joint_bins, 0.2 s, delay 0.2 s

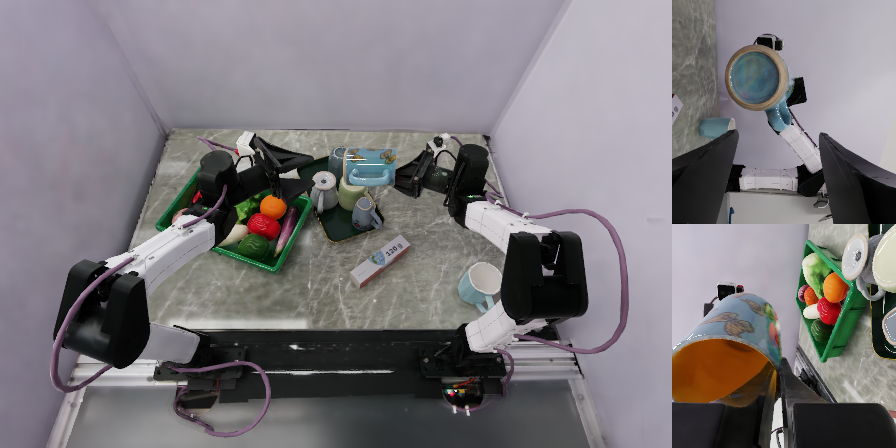R joints 2 93 53 25 -56 70, 385 -134 240, 50 85 -14, 6 -20 -98, 6. L joints -19 82 50 29 37 -89, 348 55 303, 57 -82 -4, 4 -2 100, 77. Camera -124 9 863, 51 -2 -86, -1 -100 2

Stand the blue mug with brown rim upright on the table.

119 139 162 70 135 81 0 117 135 148 102 109 144 221
